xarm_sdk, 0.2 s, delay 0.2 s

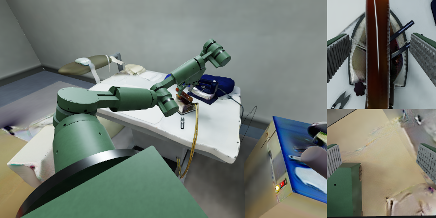R 368 -435 3, 30 1 -95, 1 -100 -1, 85. L 633 612 107, 3 40 -91, 100 -8 0, 71. Base. Head 55 39. Camera 87 49 591, 44 64 -62, 82 -57 -1
right.set_servo_cartesian([368.1, -435.0, 2.8, -179.6, -17.7, 0.4])
right.set_gripper_position(850)
left.set_servo_cartesian([632.6, 611.5, 107.2, 180.0, -23.9, 85.6])
left.set_gripper_position(710)
base.move(0.0, 0.0, 0.0)
head.move(55.3, 38.9)

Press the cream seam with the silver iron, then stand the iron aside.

right.set_servo_cartesian([368.1, -435.1, 3.0, -179.6, -17.7, 0.4])
left.set_servo_cartesian([632.7, 611.1, 90.5, 180.0, -23.9, 85.5])
left.set_gripper_position(556)
